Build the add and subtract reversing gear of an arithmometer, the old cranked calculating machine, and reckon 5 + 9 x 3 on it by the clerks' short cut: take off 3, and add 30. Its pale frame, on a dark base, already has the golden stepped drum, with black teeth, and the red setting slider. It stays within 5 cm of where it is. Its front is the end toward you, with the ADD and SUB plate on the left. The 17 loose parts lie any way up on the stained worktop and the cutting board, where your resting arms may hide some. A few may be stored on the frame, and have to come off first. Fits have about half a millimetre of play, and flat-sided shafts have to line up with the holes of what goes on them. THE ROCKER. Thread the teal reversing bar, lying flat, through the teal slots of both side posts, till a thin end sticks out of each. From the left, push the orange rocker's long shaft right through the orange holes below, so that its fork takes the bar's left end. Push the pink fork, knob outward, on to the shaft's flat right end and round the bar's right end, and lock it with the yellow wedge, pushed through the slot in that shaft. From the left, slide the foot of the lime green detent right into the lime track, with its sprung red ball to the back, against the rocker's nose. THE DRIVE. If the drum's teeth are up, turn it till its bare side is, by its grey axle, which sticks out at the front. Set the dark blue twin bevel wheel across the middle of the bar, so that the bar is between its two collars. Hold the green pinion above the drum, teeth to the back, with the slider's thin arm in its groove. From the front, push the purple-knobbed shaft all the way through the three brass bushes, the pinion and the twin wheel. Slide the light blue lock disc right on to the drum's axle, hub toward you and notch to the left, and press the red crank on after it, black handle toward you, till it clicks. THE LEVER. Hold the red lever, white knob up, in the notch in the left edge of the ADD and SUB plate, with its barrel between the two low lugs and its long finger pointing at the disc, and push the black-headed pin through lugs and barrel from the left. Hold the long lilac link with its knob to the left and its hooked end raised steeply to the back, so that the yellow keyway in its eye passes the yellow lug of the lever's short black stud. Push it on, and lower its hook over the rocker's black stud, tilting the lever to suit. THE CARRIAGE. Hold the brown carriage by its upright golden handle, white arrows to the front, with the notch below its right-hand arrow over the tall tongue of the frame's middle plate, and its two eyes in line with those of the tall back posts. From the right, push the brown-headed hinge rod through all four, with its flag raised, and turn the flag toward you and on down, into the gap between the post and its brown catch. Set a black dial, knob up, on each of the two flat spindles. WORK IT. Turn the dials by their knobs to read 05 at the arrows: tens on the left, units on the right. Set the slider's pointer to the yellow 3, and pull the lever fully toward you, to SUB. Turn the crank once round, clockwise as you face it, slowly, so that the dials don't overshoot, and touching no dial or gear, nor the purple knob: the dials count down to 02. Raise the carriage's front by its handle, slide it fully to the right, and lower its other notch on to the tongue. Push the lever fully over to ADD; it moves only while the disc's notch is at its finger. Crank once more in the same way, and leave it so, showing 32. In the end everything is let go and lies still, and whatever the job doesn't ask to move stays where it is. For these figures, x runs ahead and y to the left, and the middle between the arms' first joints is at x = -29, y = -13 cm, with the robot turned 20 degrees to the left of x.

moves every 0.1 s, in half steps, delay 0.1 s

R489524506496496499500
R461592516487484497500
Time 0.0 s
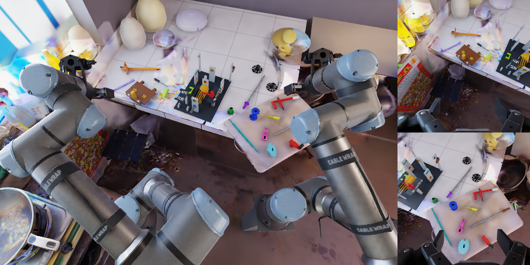C562 R592666380499590545600500504087 L405659373495586550600502507087

R425690522474468490500
R392794511459450485500
R407758503464456487500
R430696494472466489500
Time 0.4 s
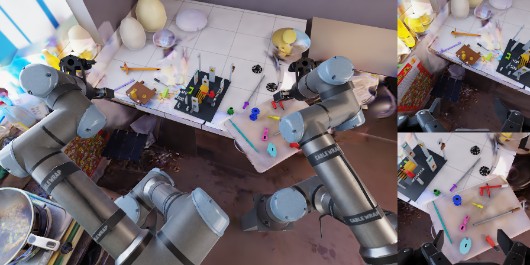C562 R585685382497593536599497515087 L405659373495586550600502507087

R431734463467460489500
R430784425459450485500
R443746428465458488500
R453770397459452485500
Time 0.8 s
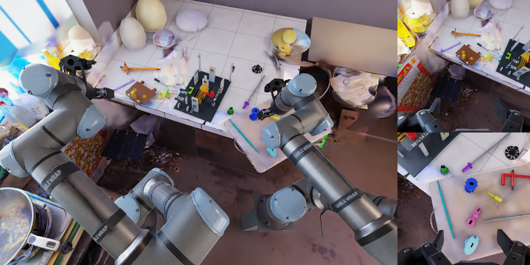C562 R577709381497597524596496529087 L405659373495586550600502507087

R472694414471464490500
R484688400470464489500
R492650410475470492500
R497608431481478494500
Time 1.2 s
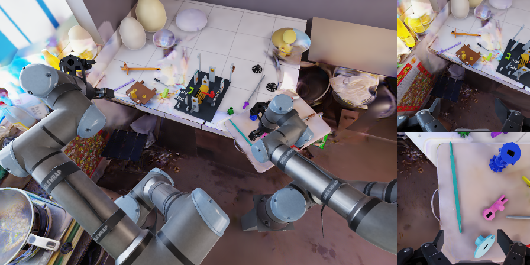C562 R572738370499600509588497547087 L405659373495586550600502507087

R499570453487486497500
R500538473493492499500
R501520487
R500510494
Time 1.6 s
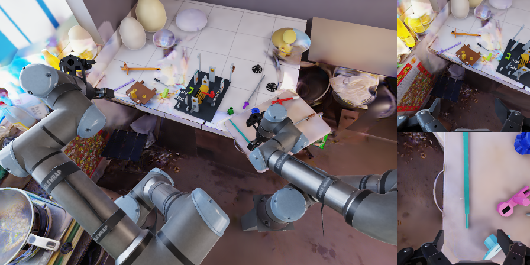C562 R571751362501600502584498554087 L405659373495586550600502507087

R500504497
hold
hold
hold
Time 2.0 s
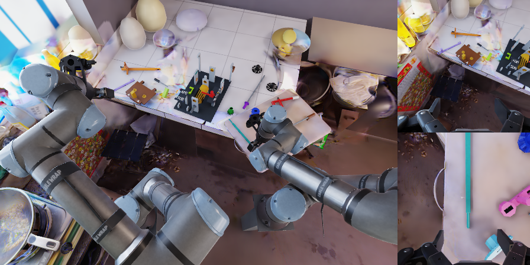C562 R571752361501600501583499555087 L405659373495586550600502507087

hold
R500500500500500500460
R500500500500500500460
R500500500500500500460
hold
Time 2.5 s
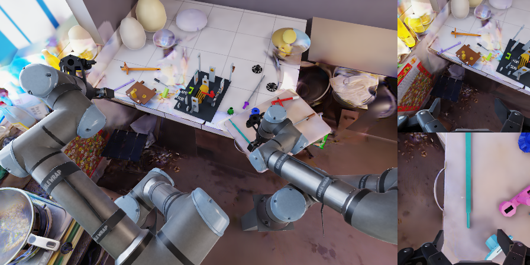C562 R571752361501600501583499555083 L405659373495586550600502507087

R500500500500500500460
R500500500500500500465
R500500500500500500480
R500500500500500500481
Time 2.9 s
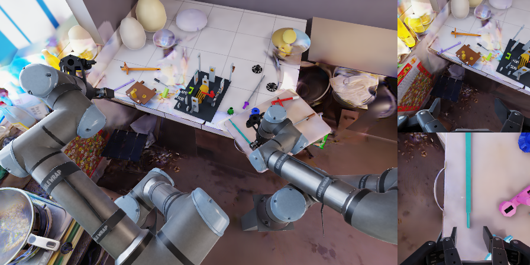C562 R571752361501600501583499555045 L405659373495586550600502507087

R500500500500500500486
hold
hold
hold
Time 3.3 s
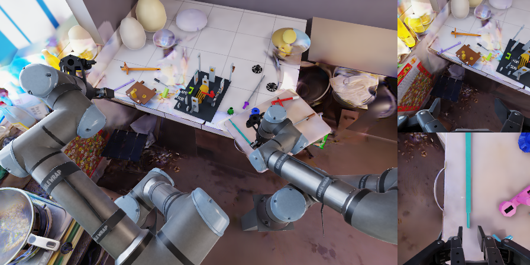C562 R571752361501600501583499555028 L405659373495586550600502507087

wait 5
R500512500
R500524500
R500534500
R501532499
R501536499
R501538499
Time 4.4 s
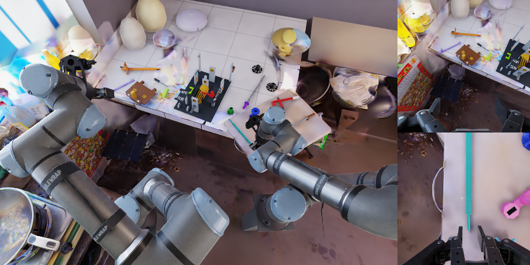C562 R571755361501600501583499555028 L405659373495586550600502507087

R501532499
R501532499
R500532500
R500526500
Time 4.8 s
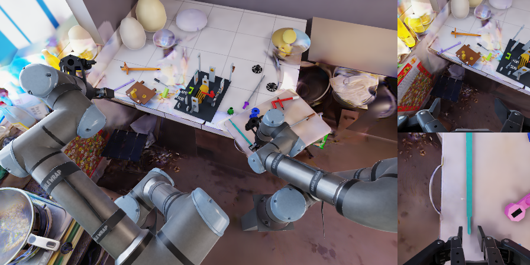C562 R571759361501600501583499555028 L405659373495586550600502507087

R500522500
R500518500
R500514500
R501510499
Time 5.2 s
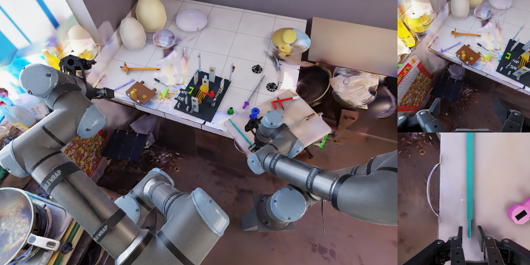C562 R571762361501600501583499555028 L405659373495586550600502507087

R501506499
R501504499500500500471
R500502500500500500471
R500502500500500500471
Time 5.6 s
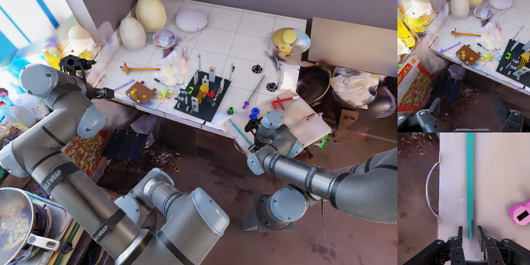C562 R571763361501600501583499555028 L405659373495586550600502507087

hold
R500500500500500500481
R500500500500500500493
R500500500500500500493
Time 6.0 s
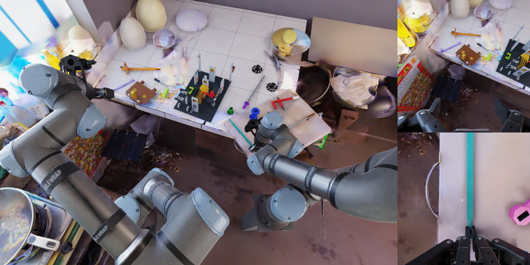C562 R571763361501600501583499555007 L405659373495586550600502507087

R500500500500500500493
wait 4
R500488500
R500476500
R500464500
R499454501
R499458501
R499456501
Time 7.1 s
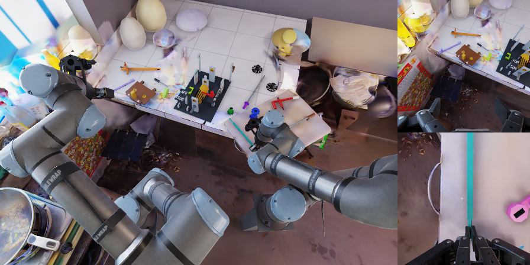C562 R571760361501600501583499555007 L405659373495586550600502507087

R499454501
R499452501
R499450501
R499448501
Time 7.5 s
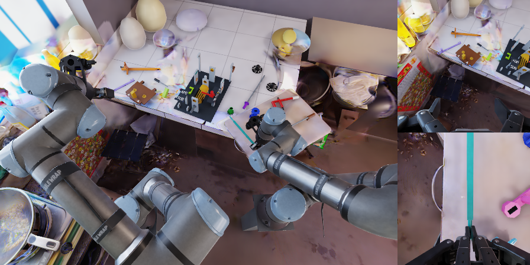C562 R571755361501600501583499555007 L405659373495586550600502507087

R497456503
R497454503
R497454503
R499452501
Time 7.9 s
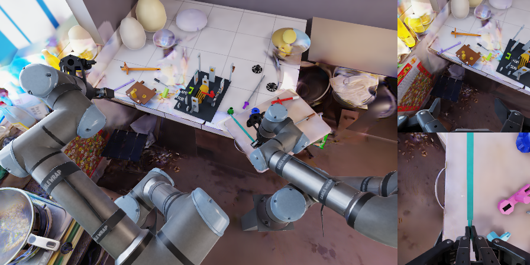C562 R571749361501600501583499555007 L405659373495586550600502507087

R499450501
R499448501
R499456501
R499468501
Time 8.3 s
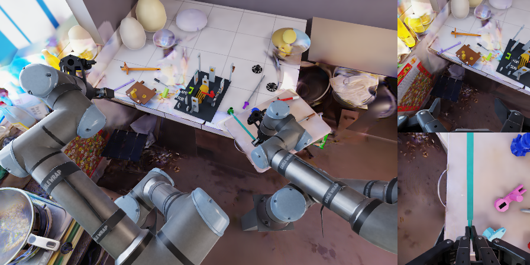C562 R571744361501600501583499555007 L405659373495586550600502507087

R499480501
R499488501
R499492501
R499496501
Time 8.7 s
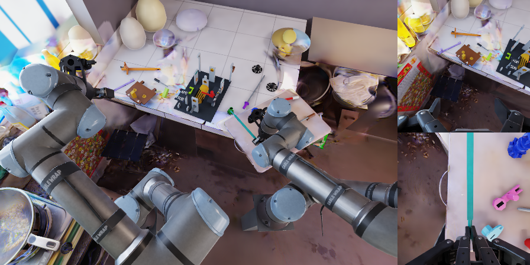C562 R571741361501600501583499555007 L405659373495586550600502507087

hold
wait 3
R499498507
R499490526500494500493
R498480554499488499493
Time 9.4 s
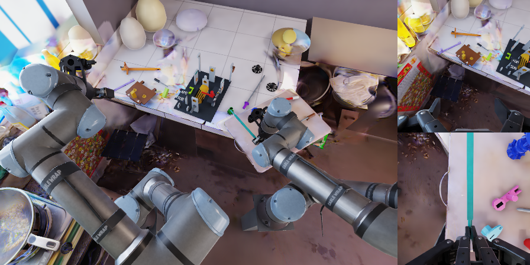C562 R571740361501600501583499555007 L405659373495586550600502507087

R497470591499478499493
R499464628499470499493
R507466664499462499493
R519472693500458500493
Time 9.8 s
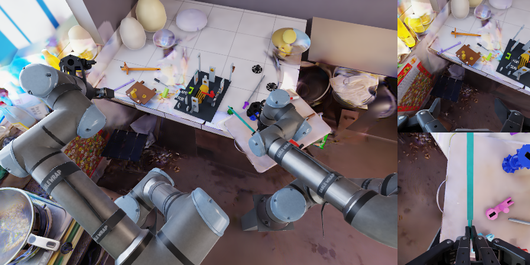C562 R571737371501600501579499561007 L405659373495586550600502507087

R534482718500454500493
R554498732500450500493
R571514737499450499493
R587532730499452499493
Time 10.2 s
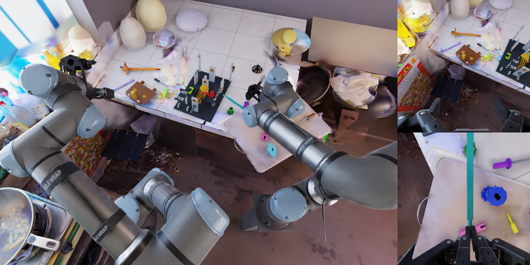C562 R573734395501600501566499575007 L405659373495586550600502507087

R596544714499454499493
R601552688497460500493
R591552653499466501493
R575542612499474501493
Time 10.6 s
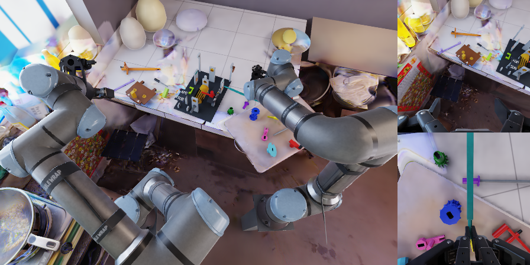C562 R584738422501600500550499586007 L405659373495586550600502507087

R550530571500484500493
R531520541500490500493
R517512520
R510506509
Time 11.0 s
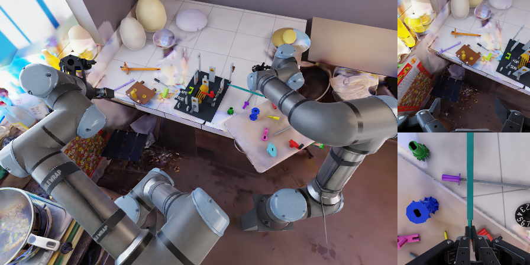C562 R591742432501600500543499590007 L405659373495586550600502507087

R504504504
R504502501
hold
hold
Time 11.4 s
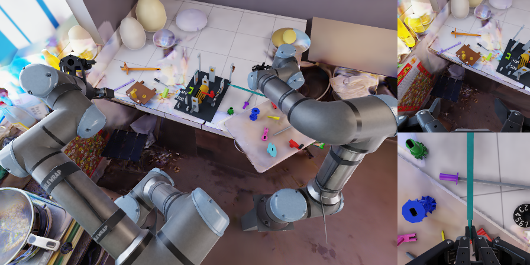C562 R591743433501600500542499591007 L405659373495586550600502507087

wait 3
R490500502
R485500505
R481500507
R478500510
R478500510
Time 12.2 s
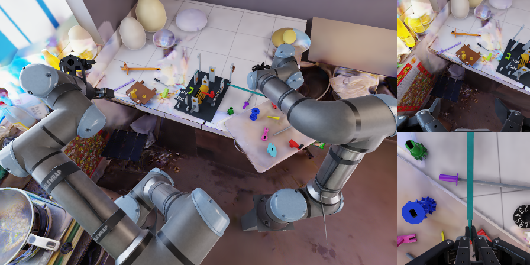C562 R591743433501600500542499591007 L405659373495586550600502507087

R478500510500500503493
R482500508
R482500508
R482500508
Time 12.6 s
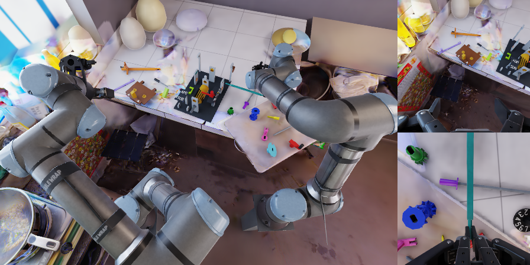C562 R588743435500600500542500591007 L405659373495586550600502507087

R482500508
R483500507
R485500505
R486500504
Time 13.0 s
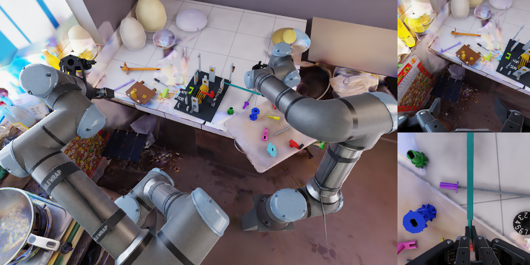C562 R587743435500600500542500591007 L405659373495586550600502507087

R488500505
R488500505
R488500505
R489500503
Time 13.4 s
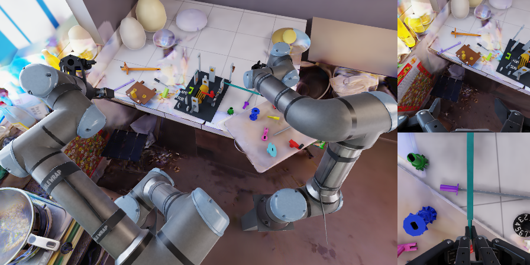C562 R585743436500600500542500591007 L405659373495586550600502507087

R489500503
R492500503
R492500503
R492500503
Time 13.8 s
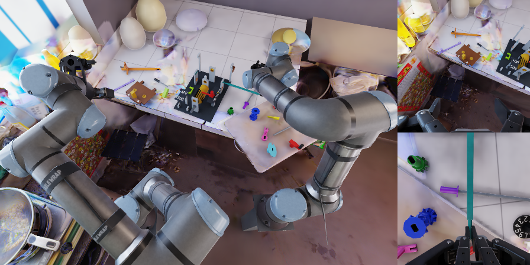C562 R584743436500600500542500591007 L405659373495586550600502507087

R490500502
R489500503
R489500503
R489500503
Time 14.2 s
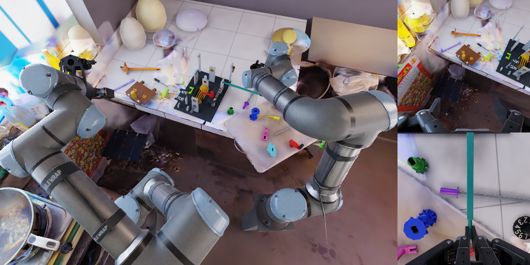C562 R584743437500600500542500591007 L405659373495586550600502507087

R490500505
R492500503
R493500502
R494500500
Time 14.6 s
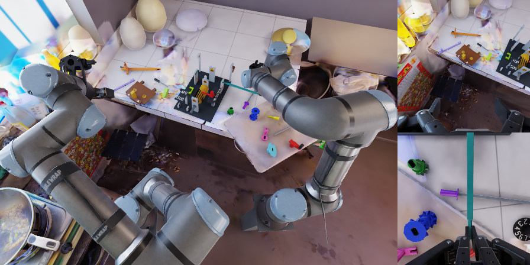C562 R583743437500600500542500591007 L405659373495586550600502507087

R496500502
hold
hold
hold
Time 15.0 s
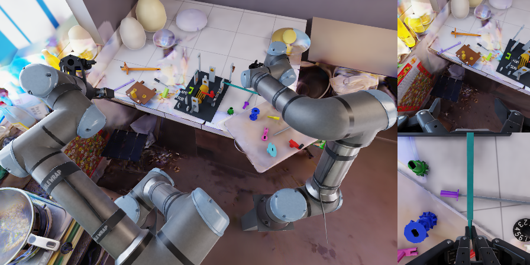C562 R582743437500600500542500591007 L405659373495586550600502507087

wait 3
R490500505
R479500508
R470500513
R463500515
R460500518
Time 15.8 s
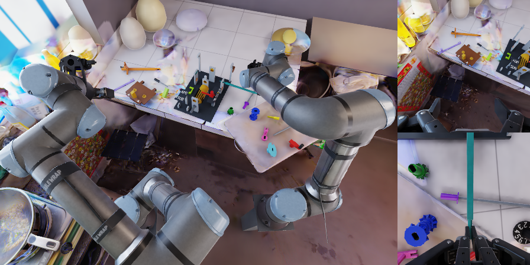C562 R580743438500600500542500591007 L405659373495586550600502507087

R459500519
R457500521
R456500520
R456500520
